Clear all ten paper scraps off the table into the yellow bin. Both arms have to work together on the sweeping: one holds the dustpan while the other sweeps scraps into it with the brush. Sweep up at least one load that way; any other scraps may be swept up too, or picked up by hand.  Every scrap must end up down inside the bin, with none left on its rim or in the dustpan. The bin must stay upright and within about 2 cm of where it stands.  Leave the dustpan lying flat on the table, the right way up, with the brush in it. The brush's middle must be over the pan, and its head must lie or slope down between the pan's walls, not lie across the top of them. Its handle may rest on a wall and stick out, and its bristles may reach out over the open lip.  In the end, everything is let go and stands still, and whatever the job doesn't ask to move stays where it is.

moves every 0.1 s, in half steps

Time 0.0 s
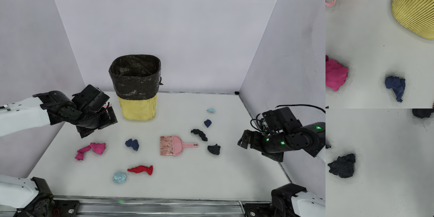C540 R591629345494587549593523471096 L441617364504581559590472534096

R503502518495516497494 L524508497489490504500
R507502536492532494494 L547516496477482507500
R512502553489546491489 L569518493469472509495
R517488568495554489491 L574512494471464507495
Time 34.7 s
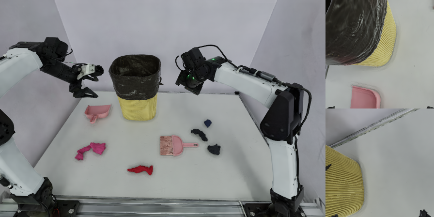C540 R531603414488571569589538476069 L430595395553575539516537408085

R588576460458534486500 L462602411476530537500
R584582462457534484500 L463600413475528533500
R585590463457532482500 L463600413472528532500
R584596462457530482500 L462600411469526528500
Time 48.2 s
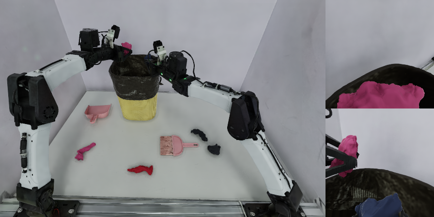C540 R482577433434490575575502566035 L458572449564515575577495436053

R457400461525488522536 L529444527519506488531
R485402465520492517536 L511432503520504492531
R501406468517496516525 L501416491523504493522
R504406474517498516500 L499412490523504493500
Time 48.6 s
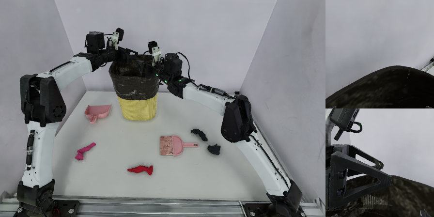C540 R478576432432487572573501569070 L461575453565515575576493435082

R504406474517498514500 L499416490523504493500
R504406474517498516500 L499418490523504493500
R505414475517498514500 L499432490520502496500
R501444456508494498500 L483456465504498501500
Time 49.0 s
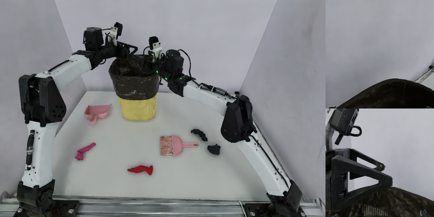C540 R478570431432481571572501569070 L461567452566508575575496434082

R498472438499490482500 L466478443489492504500
R499490421493486469500 L452494418475488508500
R504486409491484465500 L445498404470484511500
R510492409493482462500 L442508405468480512500
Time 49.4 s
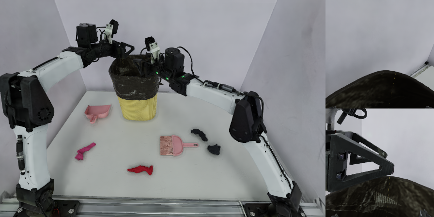C540 R476569421426492567568494573070 L458563441565514575576493436082

R511512413490482459500 L438534412462478514500
R511538419487482456500 L436562419457478515495
R510558422484482455500 L435580424453478517495
R510566422484482455500 L432588422453476517495
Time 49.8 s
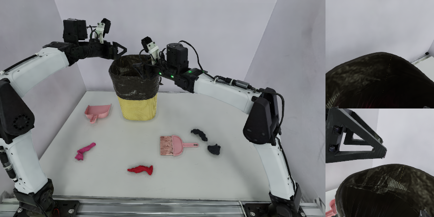C540 R477571409421508561559485579070 L451564429558526577581489442078

R513566421484482455500 L433586418453476517500
R517560419487482458495 L434582414455476518500
R521556418487482458495 L436580413457476517500
R523556420486480460495 L435586411457476517500
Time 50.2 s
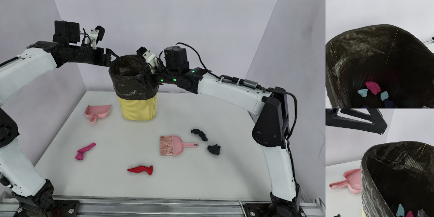C540 R478579399419526553549479585065 L445569417551540576586486451077

R524558422486480460500 L435592411455476518500
R526562421486480460500 L436594413455478518500
R526568421486480460500 L436596415455478518495
R528570420484480461500 L436598413456478520495
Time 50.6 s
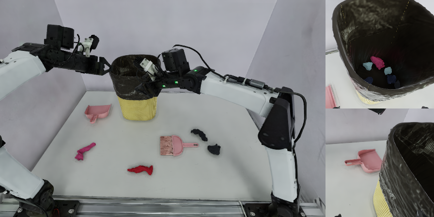C540 R479586390420541544538476590064 L438576406542553573590484459074

R528568420484480461500 L437600411456478520500
R530568422484480461500 L439600410456478520500
R532568421484480463500 L438600408456478520500
R532566421484480463500 L441600409456480520500
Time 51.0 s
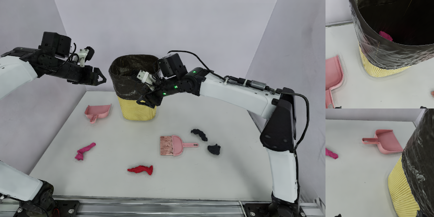C540 R480594382424554536527476593064 L433584396535564569593485467072

R535566422483480464495 L440604407456480520500
R535566424483480464495 L440604407456482520500
R535566424483480465500 L440604407456482522500
R534568427483480465500 L440602407456482522495
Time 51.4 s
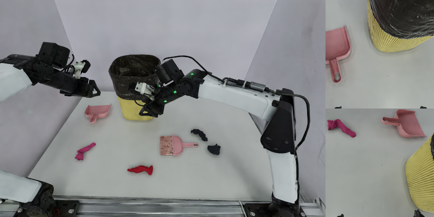C540 R482602373430567526515478596060 L427593386526575561596487475072

R533572425481480466500 L442604407456482522495
R534578427481480464500 L444604406456484522500
R534586427480482462500 L444604404456484520500
R535594429478482463500 L444602404458484519500
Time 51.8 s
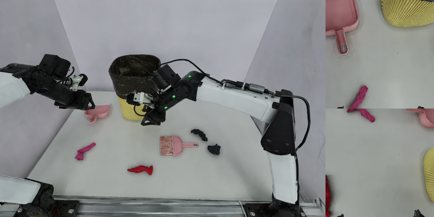C540 R484608363437576516502481598060 L422605375517585550598490483068

R533602429478484461500 L444600404458484519500
R533610431478484461500 L444600404458484519500
R535618431477486459500 L445600404457486517500
R539616429478486461500 L445600404455486518500
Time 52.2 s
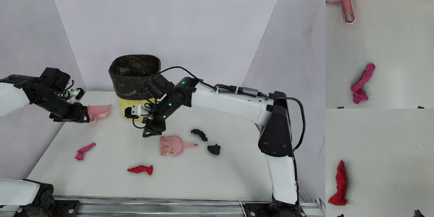C540 R485616356444583508494486599060 L417614366512590541599492488068

R536590447480490469500 L457578421463488516500
R535582452481492472500 L460570424466490512500
R533574457484494474500 L461564428468490512500
R534576454484494474500 L460568424468490512500
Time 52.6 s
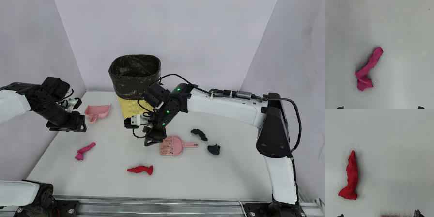C540 R487623350452588502489491599060 L413622359507595532600495494068

R532574453484494476500 L463564428468490512500
R533570458484494476500 L469558432469492509500
R533564465485496477500 L470552436471492509500
R531556472485496479500 L474544441474494510500
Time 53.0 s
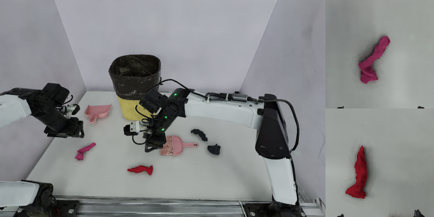C540 R487627347455589499486494599060 L411627356505596527600495497068

R530556470485498479500 L476542442474494510500
R532556467485496479500 L476540442473494508500
R532556467487496479500 L476542441473494508500
R534556467487498479500 L475544439473494508500
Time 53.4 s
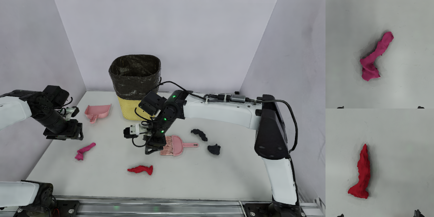C540 R488629346457590498484495599060 L410629354504597525600496498068

R532554469488498481500 L476540442475496508500
R532550474488498481500 L479534446477496507500
R530544480488500483500 L481530451477496507500
R528538483489500485500 L483528453480498508500
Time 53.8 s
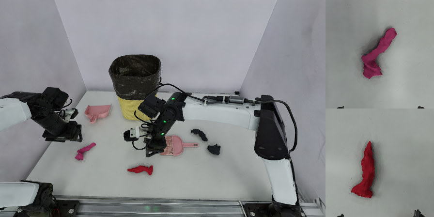C540 R488631344458591497484496599060 L409630353504597523600496499068

R528538483489500485500 L483530453478498509500
R528536483490500486500 L483530453478498509500
R526534484490500486500 L485524457481498506500
R519526488493500490500 L490516467485498505500
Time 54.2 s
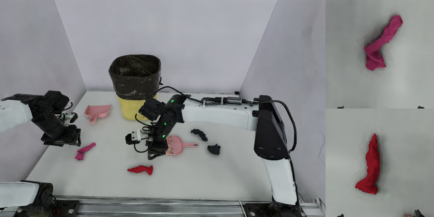C540 R491635343463593494483500599060 L408633349502599517600498500068

R510512493494500494500 L494508481490500503500
R505502496 L498502492
hold
R499496502
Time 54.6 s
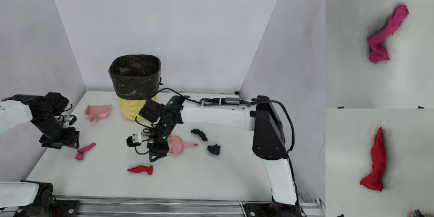C540 R492636341465593492483502599060 L407634347500599514600499501068

R497496503
R497496505
R497496505
R497496505
R497496503
R496496501 L501498504
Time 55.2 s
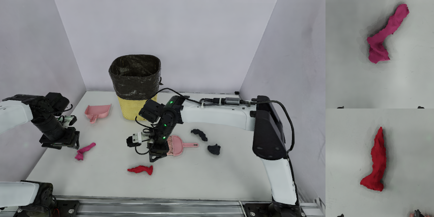C540 R492636341465593492483503599060 L407634347500599513600499501068

R496496501
R496496501
R483522499504504507500 L504526511497492497494
R472550496506506513500 L506552519489484493494
R462576493509510516500 L508576527484476490495
R455584489506506513500 L506588527478474490500
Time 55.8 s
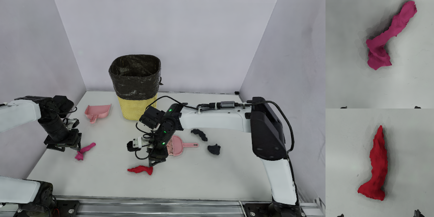C540 R491644340463593492485502599060 L407641348500600505600499506062

R443572492507502510500 L507584529476474491500
R451550503507502508500 L508558525485480492500
R463548503504500501500 L505548522481484493500
R466536506503500497500 L501536523480486496500
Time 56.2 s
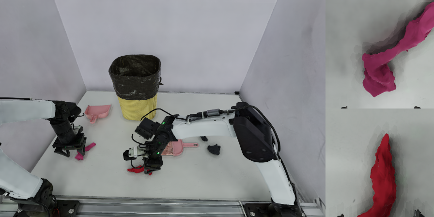C540 R486654339463592492484503599060 L407652350502600492599499513061

R466524504 L498530521478488496500
R471520502 L499528517482490497500
R487518498503500497500 L501520510489492497500
R490510501 L502512508495494497500
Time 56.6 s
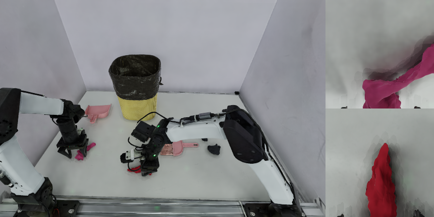C540 R483659339464593491483503599060 L406658351502598480599501515061

R489510504 L505512509499494496500
R490510503 L505510509501494498500
R489512504507502502500 L505512509503494497500
R489510504507502502500 L504510505501494498500
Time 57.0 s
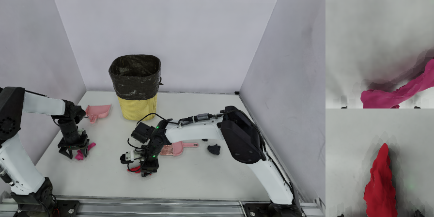C540 R483661339464593490483504599059 L406660353502598480599501515061

R489512504507502502500 L505512503501494498500
R492516502 L504514499499494496500
R494518502504502501494 L505514494497494497494
R497516503504502499494 L504512493497494497494
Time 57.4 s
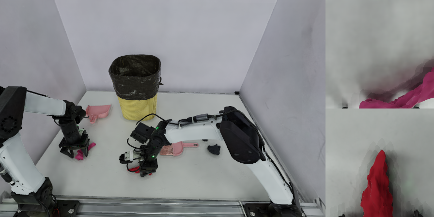C540 R481661339463592491483503599056 L406661354502598481599501516058

R500516500503502497489 L505510490497494497489
R502516499503502497489 L505506490497494497489
R502516499503502497489 L503506489497494497489
R504516499503502497489 L502506487496496499489
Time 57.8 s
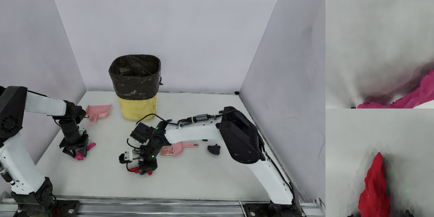C540 R481661339462592492483502599043 L406662354503598482599500516045

R504516499503502495489 L502506487496496499489
R505516496501500496489 L500506487496496499489
R506516494501500496489 L500506487496496499489
R507514496501500496489 L500506487496496499489
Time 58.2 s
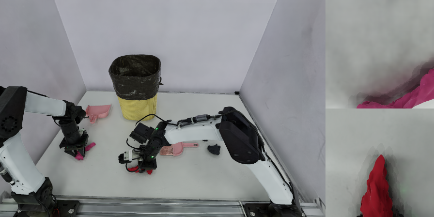C540 R480661339462592493484501599025 L406662354504598481599500517030

R510514497501500496489 L501506489496496499489
R510514499501500496489 L501506489496498499494
R510514499501500496489 L501506489496498499494
R510514497499500496494 L501506489496498499494
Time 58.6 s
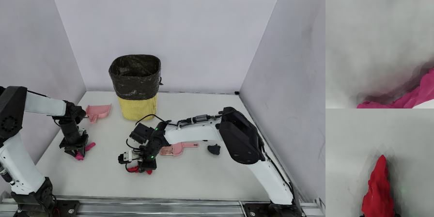C540 R480661339461592493484501599022 L406662354504598481599500517029

R510514497499500496494 L501506489496498499504
R511472507503504503494 L503458503508500498500
R512430517506508513504 L505412517518500497500
R511394530510514526500 L510370539534502494500
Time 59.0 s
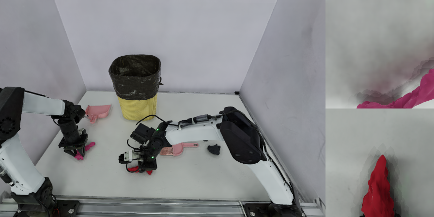C540 R481661339461592494485500599022 L406658354504599484599499517029

R507358544515520535500 L513340563547504490500
R490360543514516538500 L511374555539504492500
R470336559519518549500 L514384552537508491500
R471368549515514541500 L510430526519508494500
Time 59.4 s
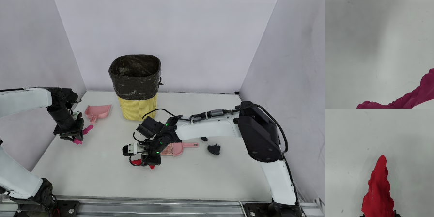C540 R483652342454589500491496599022 L408642362507600504598493517029

R480366552515516543500 L515408541531510493500
R480354556517520549500 L516382560546512492500
R482364551517516543500 L514392554541510492500
R478342559520518550500 L517378564548512492500
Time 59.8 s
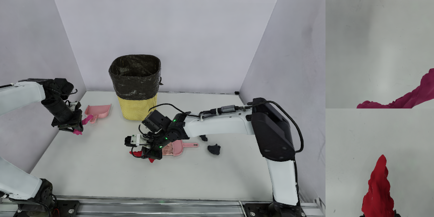C540 R483644346445583506499491600022 L409631367510598516598488513029

R477364547517514543500 L515414543534510494500
R480356552518516547500 L519402557540514494500
R483342560520520550500 L521382569550516493500
R485356553518516545500 L520390565546514494500
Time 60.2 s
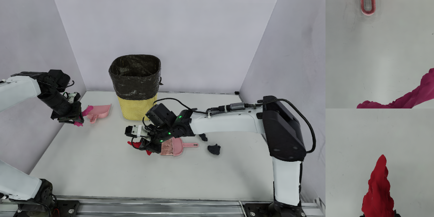C540 R481634351434574515507487599022 L410621374513595528598484508029

R488336562520520550500 L525374576556516493500
R487360548517514543500 L521402556544514495500
R491350553518518547500 L526384571551516495500
R492334563520520552500 L531366587561518494500
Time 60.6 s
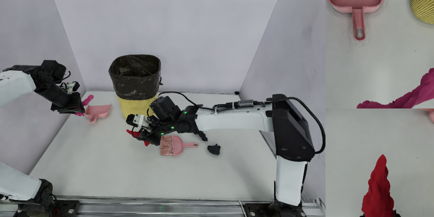C540 R479625356427564522516484597022 L412612380516590541598481502029

R494348554518518547500 L528378577555516496500
R496364543516512539500 L524404558543514497500
R498352547517514543500 L529398560545516497500
R497334557520518550500 L539376580555520496500
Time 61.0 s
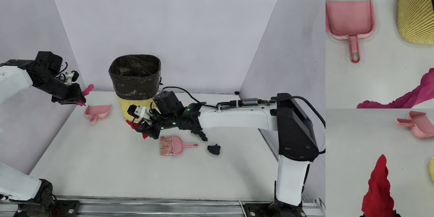C540 R478618360423557528522483596022 L413605386519584551598480498029

R500340554518516547500 L539380578553520496500
R501352546519514540500 L533404561543516497500
R503332549520514546500 L537400566545518497500
R500342540519512542500 L531414553539516498500
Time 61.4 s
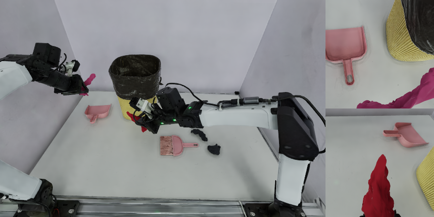C540 R477613366420549534530484594022 L416596394523575562597479490029

R500348534519510540500 L530416549537514499500
R504358528519508534500 L525428532531512499500
R501330544522512544500 L535406554541516498500
R502334541521510542500 L535408552539516498500
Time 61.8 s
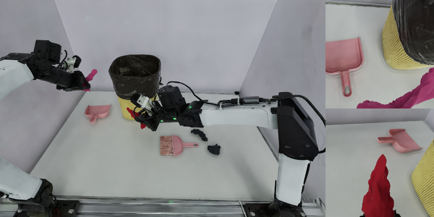C540 R477609369418544538534484593022 L418593399525570566597479486029

R503336539521510540500 L532412549537514499500
R505354530519508534500 L524426530531512499500
R505336543521512542500 L535402552541516498500
R506340540521510542500 L534406550541514498500
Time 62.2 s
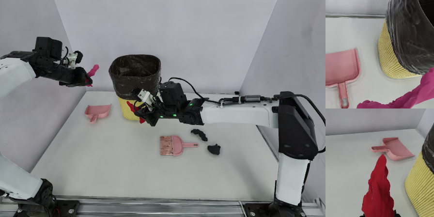C540 R476606371418540540537484592022 L419590402527567569596479483029

R505342538521510540500 L532408544539514498500
R508340548521512542500 L535410546539514498500
R508356539517510536500 L531416534535514500500
R508338552522514544500 L538406549540516500500
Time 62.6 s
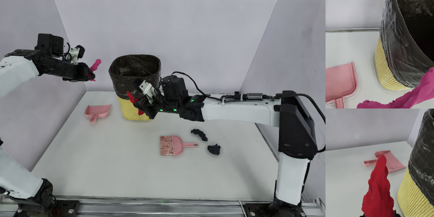C540 R476597376416530545542485589022 L422586408530561574596480478029

R507358544518512538500 L533414540535514500500
R507358550519514540500 L537406545539514498500
R509356562519516540500 L541404550541516498500
R508348575520518544500 L547398557544516499500
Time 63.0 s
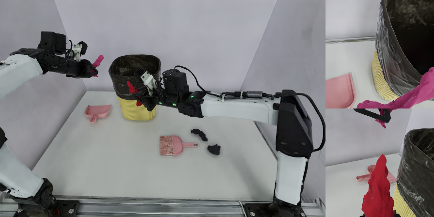C540 R475589382416520550548487587022 L424583413532556577595481474029

R513362563519516540500 L542404548540516500500
R517360562519516540500 L541406544540514500500
R517362564519516540500 L547402552544516499500
R516350579522518544500 L559396570547518498500
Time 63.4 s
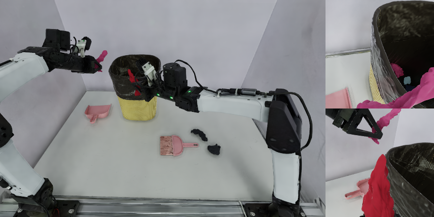C540 R474581390418510556555490583022 L428579420535550579594483469029

R520366565521516540500 L554402559544518499500
R525368568520516538500 L556404560546518499500
R527374567520516538500 L560404559546518499500
R526366578522516539500 L570396573549520497500
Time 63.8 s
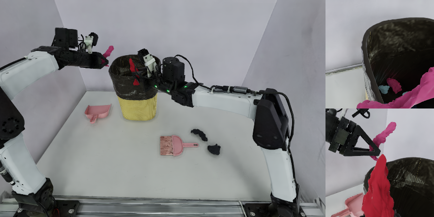C540 R473575401421500561561493579022 L434577429540543581592485463029

R532372584522518539500 L578400578549520497500
R537386587522518537500 L582412575545520497500
R539396586523518535500 L580420572543518497500
R540402582523518533500 L579420568543518497500
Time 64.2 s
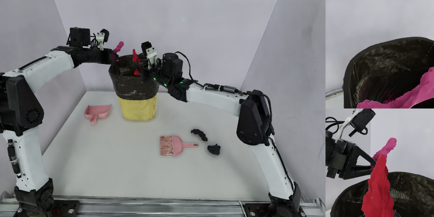C540 R474572415427490567568496573022 L443576442545535582589488456029

R540410578524516530500 L581426565541518498500
R542416575523516528500 L582432563539516497500
R544418568525514526500 L578436558537516497500
R541414544522510523500 L561434534532512496500
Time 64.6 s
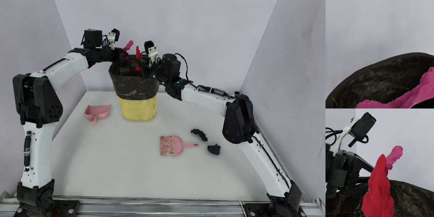C540 R475574427432483571572497569022 L453578453550529582586490451029

R537412520519508519500 L540428513530510497500
R534406500518504518540 L524420495529508498540
R533400492518504518540 L519408492529506498540
R531402493517504516540 L518410490529506498540
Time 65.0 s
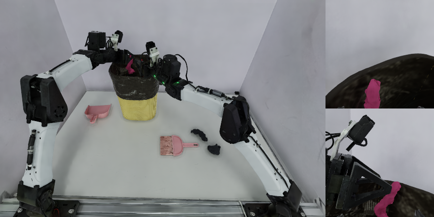C540 R476574430433482572573497568063 L455579455551528581586491449070

R531404491517504516536 L518412490529506498528
R529408491515502516530 L516424491524506497523
R525426492512502513514 L514444491518504499510
R519446494509502508500 L508458491512502498500
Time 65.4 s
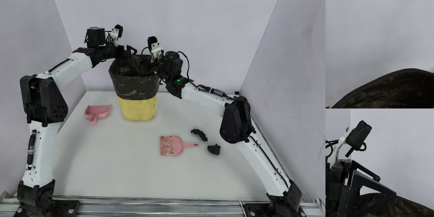C540 R477567430434475571574497567095 L457572455553520582585495447095

R515460495506502505500 L502472493506500498500
R510470493 L496484495
R522482483498494488500 L480486470494500495500
R536498474494488475500 L465488446488500493500
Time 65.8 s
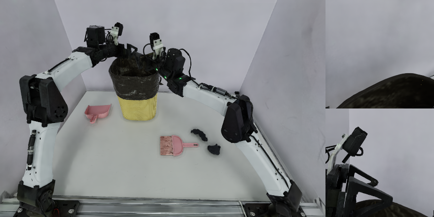C540 R480563429435474571574497567095 L458570453554518582584496446095

R551524468489480457494 L451494423481498491494
R554546465489476449494 L445496416478496490494
R549580462486472441493 L437508423478492490492
R537618457480470435500 L435530430474488489500
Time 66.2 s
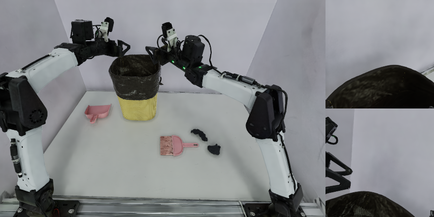C540 R492556424429482568571488570089 L453563440555519581584492446088

R530644453478468434494 L438554435470486490494
R531650451476466434500 L441562437468484491500
R534648448479466437494 L439566437470482492494
R540640446480468441500 L435566436471480494500
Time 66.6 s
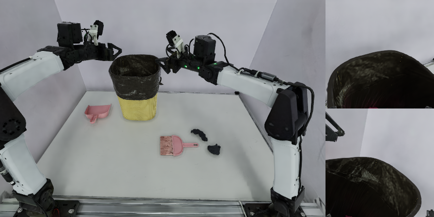C540 R501565418421505561558475578082 L446564428552523582585485450082

R543638443481468443494 L431574438472476496494
R542636439480468448500 L429578440474472497500
R544638438480468450493 L431592444475470499493
R546642438478468450495 L432600448475468501495
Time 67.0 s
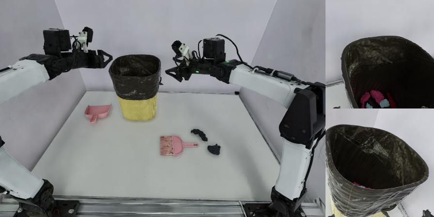C540 R511575411418526552543466584074 L437569415545527585589481459073

R548642437477468453500 L432600454477466501500
R547642435478468455494 L431602460482464503494
R548642431476468457494 L433604464485464505494
R549638428475470460500 L433604466487464506500
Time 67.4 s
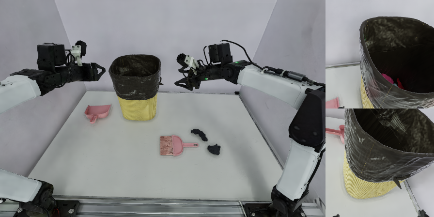C540 R520586405420542543528463588067 L430579406534532588594481470067

R549636428474470462495 L435608474489464505495
R551632428472470465495 L439610477490464507495
R551632426471470467500 L442612480490466507500
R550632424470470470500 L445614483490468509500
